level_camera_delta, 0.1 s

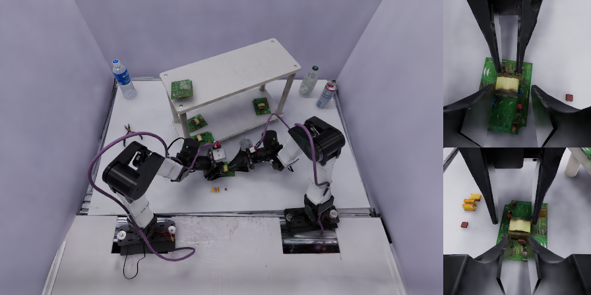R 54 908 442, -96 19 -19, -19 1 98, 18. L 19 905 431, 89 42 17, 19 -2 -98, 44. Camera 941, 1 86 51, 100 -1 0

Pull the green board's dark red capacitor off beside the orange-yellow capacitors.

R506500499499501501499 L507499503500500500469
